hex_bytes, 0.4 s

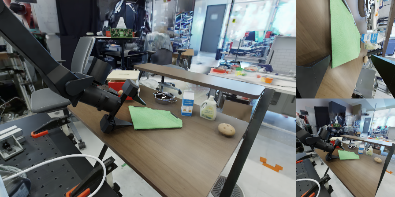R -36 261 443, 76 56 33, 53 -83 16, 86. Camera 311, 1 41 91, 100 -2 0

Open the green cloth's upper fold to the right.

7FF7B082F800800800000
